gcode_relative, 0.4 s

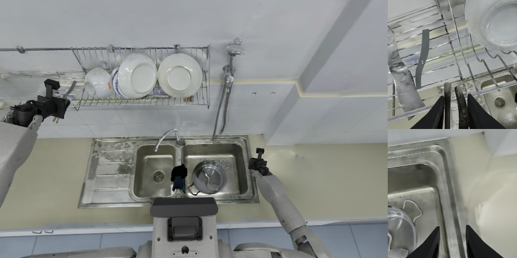R 544 -438 178, 63 -11 -77, -17 -99 0, 27. L 595 495 748, 74 -10 -66, -25 -96 -13, 25. Camera 44 -11 1518, 48 -3 -88, -2 -100 2

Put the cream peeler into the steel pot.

T1 G91 G1 X0.0 Y0.0 Z0.0 A0.0 B0.0 C0.0 S28.0
T2 G91 G1 X-34.8 Y-17.1 Z-26.9 A-2.7 B-2.2 C-3.9 S0.0
